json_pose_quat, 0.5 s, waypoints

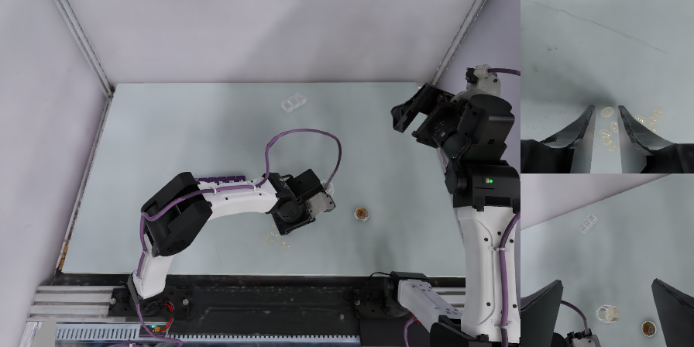R 303 -293 382, 95 5 -32, -8 -92 -37, 85. L 204 -44 21, 11 -27 -96, -94 -35 -1, 20. Camera -177 14 963, 51 2 -86, 1 -100 -1
{"right": {"position": [0.303, -0.293, 0.382], "rotation": [0.133, -0.800, 0.143, -0.568], "gripper": 0.085}, "left": {"position": [0.204, -0.044, 0.021], "rotation": [0.081, 0.811, -0.566, 0.124], "gripper": 0.020}}

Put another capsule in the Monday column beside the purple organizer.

{"left": {"position": [0.203, -0.041, 0.019], "rotation": [0.080, 0.811, -0.567, 0.120], "gripper": 0.021}}
